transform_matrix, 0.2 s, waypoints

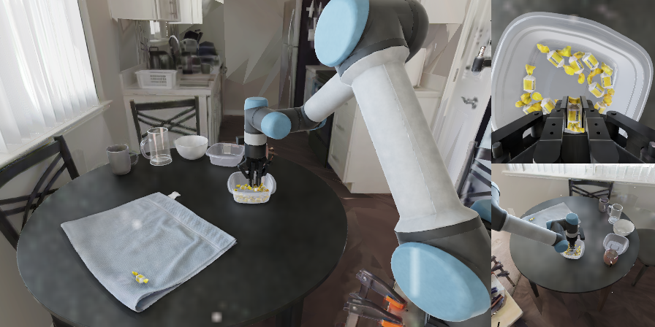R 638 -220 55, -1 1 -100, -59 -81 0, 14. Camera 143 575 551, 51 -76 -41, -83 -56 1
matrix: 0.807 -0.591 -0.011 0.638 -0.591 -0.807 0.005 -0.220 -0.012 0.002 -1.000 0.055; gripper: 0.014

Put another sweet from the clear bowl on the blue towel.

matrix: 0.807 -0.591 -0.003 0.641 -0.591 -0.807 0.000 -0.221 -0.002 0.001 -1.000 0.086; gripper: 0.000
